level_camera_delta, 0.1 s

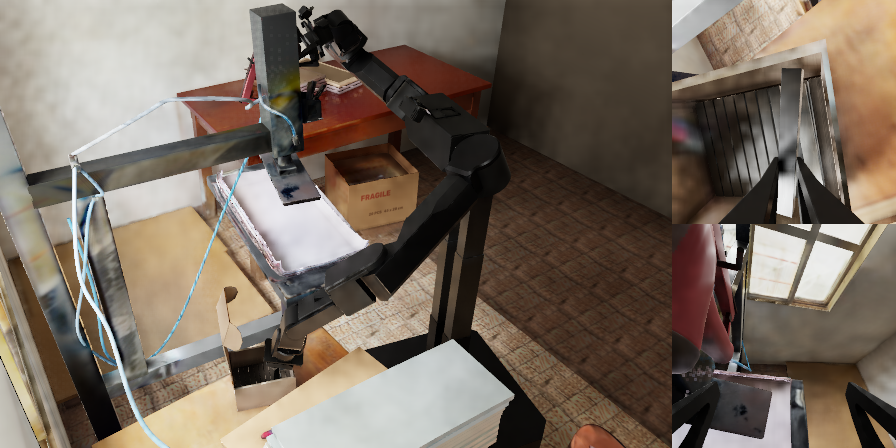R -137 566 1670, -87 39 -32, -43 -26 86, 99. L -158 1251 1145, -26 92 28, 96 25 8, 14. Camera 1330, 0 56 83, 100 0 0

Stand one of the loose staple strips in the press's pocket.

L493466497499517505486
